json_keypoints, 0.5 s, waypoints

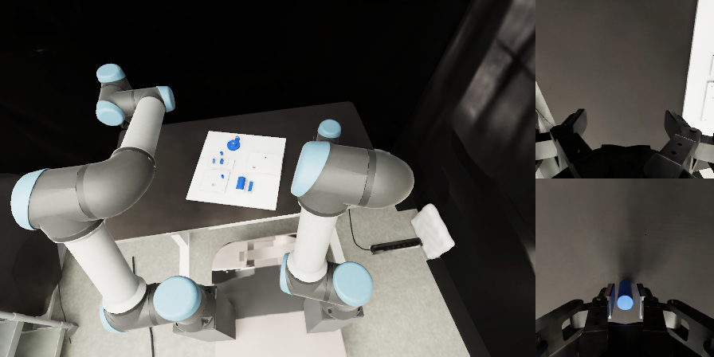R 488 -256 41, 1 0 -100, -22 -98 0, 25. L 620 438 217, 0 0 -100, -21 -98 0, 84. Camera -170 -14 1076, 53 -2 -85, -7 -100 -2
{"right": {"points": [487.0, -256.6, 161.4, 492.6, -234.5, 41.5, 483.0, -278.1, 41.3]}, "left": {"points": [620.4, 437.1, 337.5, 609.0, 386.5, 217.4, 631.1, 488.5, 217.6]}}

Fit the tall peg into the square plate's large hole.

{"right": {"points": [487.2, -256.6, 154.1, 492.4, -235.7, 34.2, 483.3, -276.9, 34.1]}, "left": {"points": [620.4, 437.3, 337.4, 608.9, 386.6, 217.2, 631.0, 488.7, 217.5]}}
